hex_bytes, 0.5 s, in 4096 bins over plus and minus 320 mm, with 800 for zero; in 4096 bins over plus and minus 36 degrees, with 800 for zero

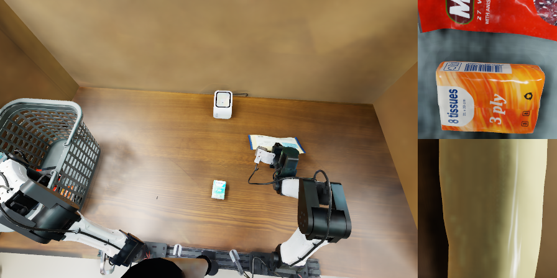R 299 840 412, 11 49 87, 6 -87 48, 23. L -566 804 207, 0 100 0, -13 0 99, 105. Camera 900, 0 88 47, 100 0 0

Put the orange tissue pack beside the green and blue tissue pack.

800800800800800800FFF81C8088DE8027F780C00F
